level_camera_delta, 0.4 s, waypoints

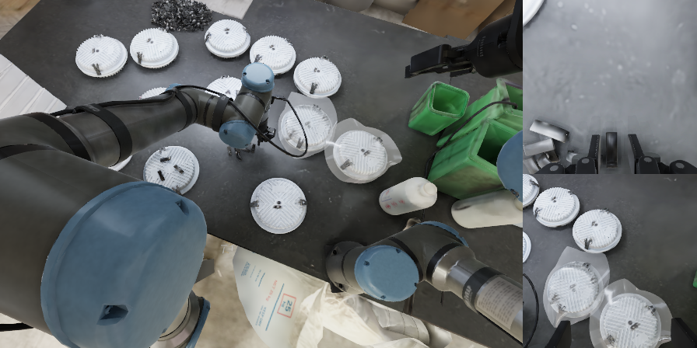R 337 336 325, -4 88 48, 100 1 7, 88. L 4 726 370, 0 100 0, 98 0 -18, 28. Camera 760, 4 95 32, 100 -4 0

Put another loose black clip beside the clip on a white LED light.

L500519500500500500501
